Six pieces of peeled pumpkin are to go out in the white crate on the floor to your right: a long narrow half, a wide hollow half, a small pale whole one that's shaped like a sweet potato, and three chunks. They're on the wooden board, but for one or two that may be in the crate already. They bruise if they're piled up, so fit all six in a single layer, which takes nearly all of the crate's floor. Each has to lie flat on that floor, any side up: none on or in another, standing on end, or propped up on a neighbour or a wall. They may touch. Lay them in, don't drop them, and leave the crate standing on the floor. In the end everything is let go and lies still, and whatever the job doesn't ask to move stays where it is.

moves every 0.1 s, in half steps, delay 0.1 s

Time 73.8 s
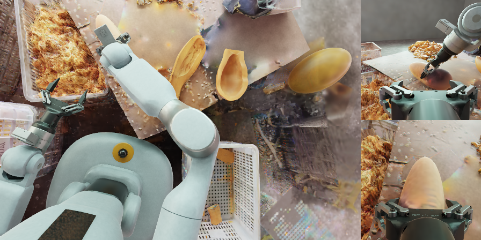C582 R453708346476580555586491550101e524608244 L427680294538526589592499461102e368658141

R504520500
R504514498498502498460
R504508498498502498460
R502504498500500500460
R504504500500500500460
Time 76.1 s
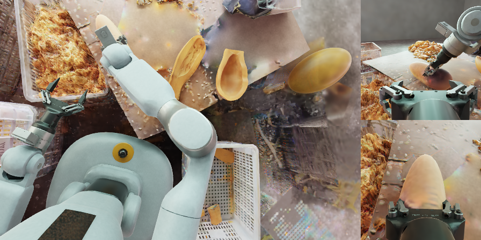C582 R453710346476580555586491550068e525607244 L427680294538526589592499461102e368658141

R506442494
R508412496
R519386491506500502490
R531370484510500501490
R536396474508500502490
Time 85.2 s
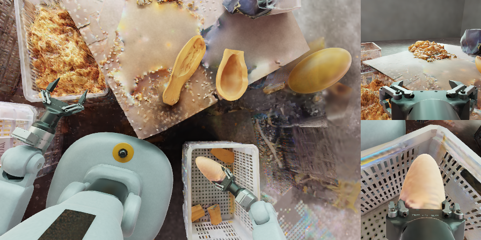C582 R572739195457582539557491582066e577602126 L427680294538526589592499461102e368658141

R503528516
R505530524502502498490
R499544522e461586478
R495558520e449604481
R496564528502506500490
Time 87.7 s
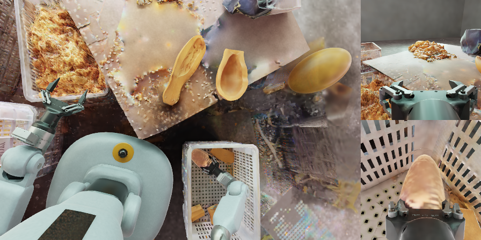C582 R570784203458581541559490580066e546659138 L427680294538526589592499461102e368658141

R502504502
hold
hold
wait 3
R502502500498500498529
R502502500498500498529
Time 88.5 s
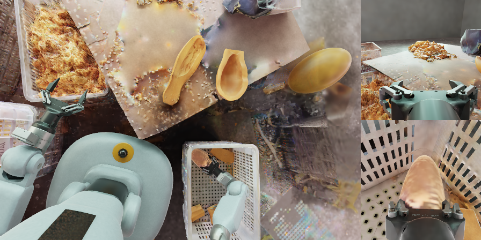C582 R570784204458581541559490580068e546660139 L427680294538526589592499461102e368658141

R502502500498500500525
R497508488496498500509
R493510484
R493508486
R495504490
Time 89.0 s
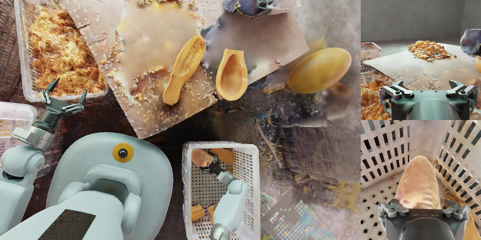C582 R571784205459581541559489580093e546660138 L427680294538526589592499461102e368658141

R498504494
R496482494
R496460494
R498428494
R498410494
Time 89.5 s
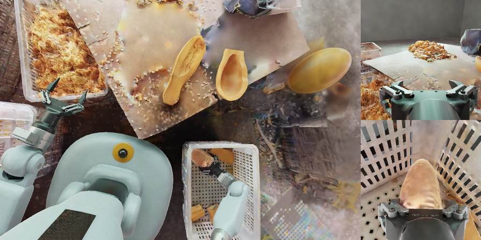C582 R570777204459581541560491580093e546656131 L427680294538526589592499461102e368658141

R500392496
R500382498
R500378498
R498378498
R498378498
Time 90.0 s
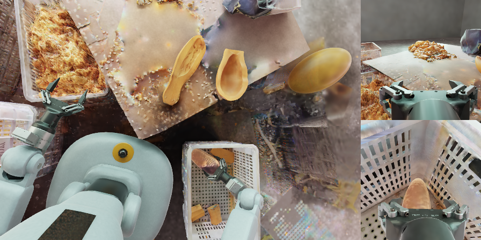C582 R570748204459581541560491580093e548643114 L427680294538526589592499461102e368658141

R500378498
R496380506e522428459
R495380514e526426466
R488386527498496498500
R480392539498494498500
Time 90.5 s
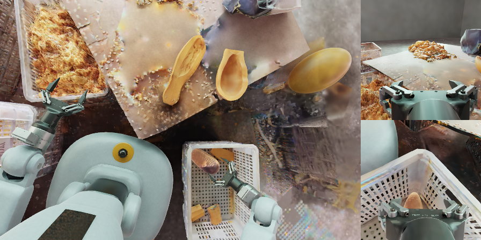C582 R569718206458582540560491580093e555627107 L427680294538526589592499461102e368658141

R476404560496482492500e564436526
R472418568491472489500e592418557
R472442564489464487500
R471462558489464489500
R474470560489466489500
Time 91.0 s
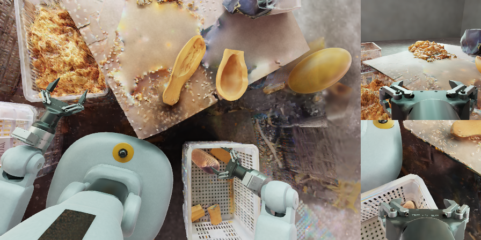C582 R562701221458587524540494592093e571608121 L427680294538526589592499461102e368658141

R476474564489468487500e582364631
R480482561489468483500e568324662
R481490555489464481500
R477498549489464483505
R477502551489466483505
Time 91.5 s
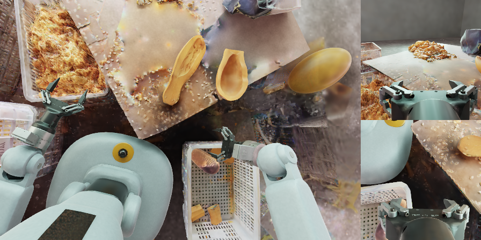C582 R556695238465594507511497599094e584578156 L427680294538526589592499461102e368658141

R476500560491466485506
R474496566493466484500
R476496566497466482500e472480608
R474494566497466484500e470490596
R472494566497466484500
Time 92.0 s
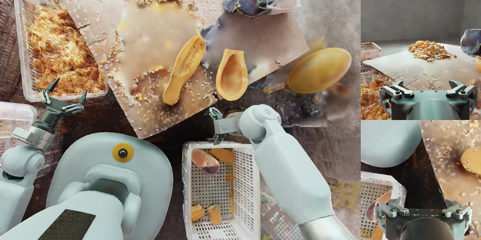C582 R550694254480598493482503598100e578565188 L427680294538526589592499461102e368658141

R474494570499466484500
R472492568501466484500
R474492570501466484500
R472492568501466484500
R474494570503466484500e456504565
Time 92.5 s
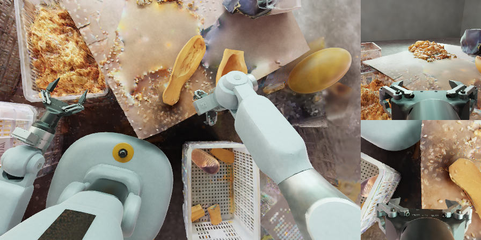C582 R544692271497599490454508588100e567563209 L427680294538526589592499461102e368658141

R474494568505466484500e459508557
R470494568505466486500
R468492568505464486500
R472494570505466486500
R472494570507466486500
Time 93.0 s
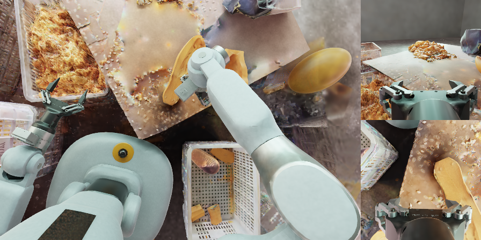C582 R538690288514599496430513570100e556563223 L427680294538526589592499461102e368658141

R472496570509466485500
R470498568509466487500e466514532
R470500564507470490500e474520528
R478502539504484496500
R480504533504490498500
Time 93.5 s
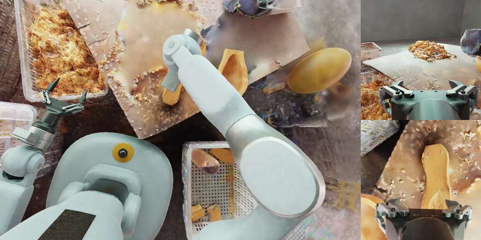C582 R532689304524597507416517551100e547565231 L427680294538526589592499461102e368658141

R486504539504490498500
R482504537502490498500
R488502529502492498500
R489506523e502526506
R491510517e506530506
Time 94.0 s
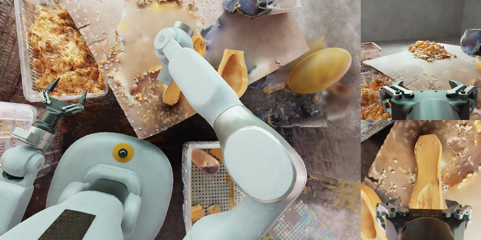C582 R529690312526596512413518545100e543568234 L427680294538526589592499461102e368658141

R491514513
R495510512500498500500
R495508512
R493508512
R495508510e504522502
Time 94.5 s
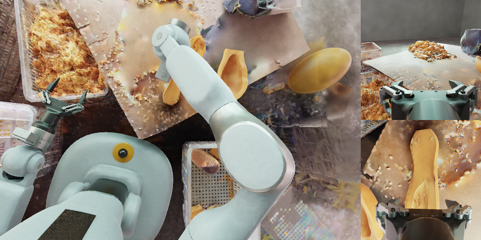C582 R528693314526596511412518544100e542573236 L427680294538526589592499461102e368658141

R494504506e508518500
R494504500
hold
hold
hold
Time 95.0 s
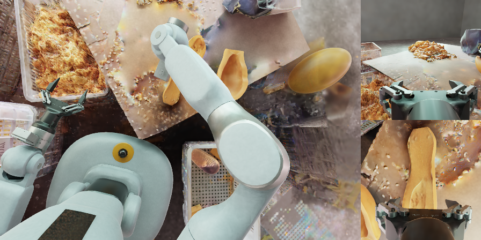C582 R527693315525596512412518544100e542576237 L427680294538526589592499461102e368658141

R506518498500498496500
R512538495498498494500
R510552491496498496500
R510550493
R508542496498500498500e506544502
R504524498e508536500
